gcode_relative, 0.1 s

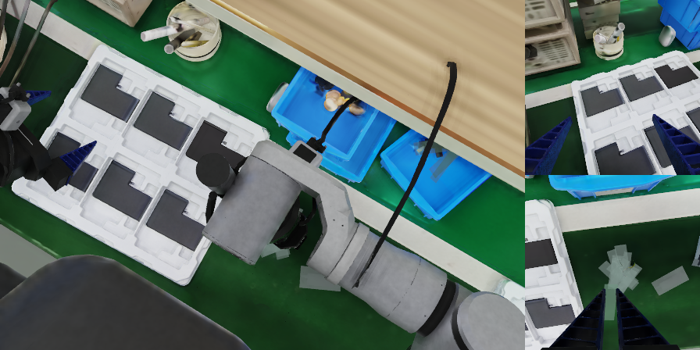R 275 -18 76, 13 -2 -99, -11 -99 1, 16. L 248 313 104, 78 -23 -58, -28 -96 0, 103. Camera 177 -64 1038, 15 9 -98, 51 -86 0

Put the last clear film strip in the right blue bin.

T1 G91 G1 X14.7 Y-21.7 Z7.4 A-0.7 B-4.9 C-0.4 S0.0
